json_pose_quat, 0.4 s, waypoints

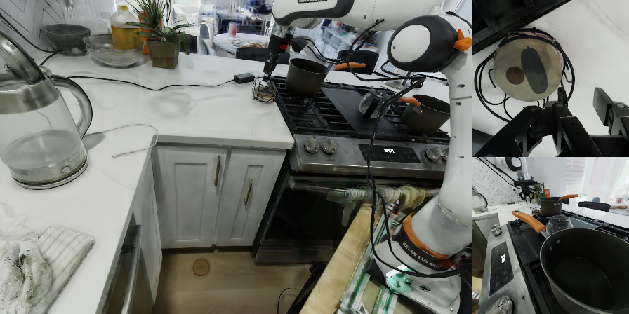R 728 -203 123, 9 3 -100, -34 94 0, 30. Camera 196 629 465, 46 -62 -63, -72 -68 14
{"arm": {"position": [0.728, -0.203, 0.123], "rotation": [0.047, -0.171, 0.984, 0.008], "gripper": 0.030}}

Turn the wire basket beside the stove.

{"arm": {"position": [0.729, -0.205, 0.079], "rotation": [0.049, -0.165, 0.985, 0.007], "gripper": 0.031}}
